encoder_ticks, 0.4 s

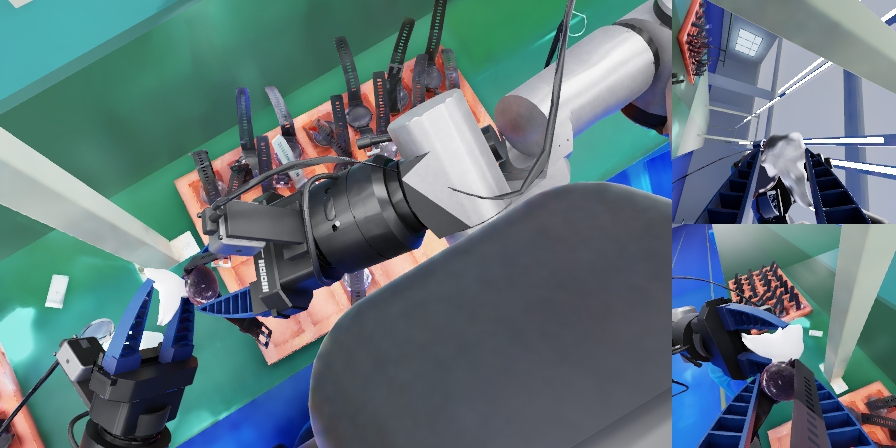R joints -56 -54 57 -143 136 -46 128, 259 104 308, 22 84 -50, 92 -34 -17, 45. L joints 32 26 2 -119 -35 -56 -85, 270 142 318, 63 -71 31, 13 48 87, 44. Camera 129 26 897, 19 -12 -97, -52 -86 0
1416,1436,2700,424,3593,1526,3506,45,2409,2341,2071,693,1652,1408,1080,44

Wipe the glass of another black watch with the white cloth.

1415,1437,2699,424,3591,1523,3507,0,2404,2329,2053,714,1645,1396,1101,0
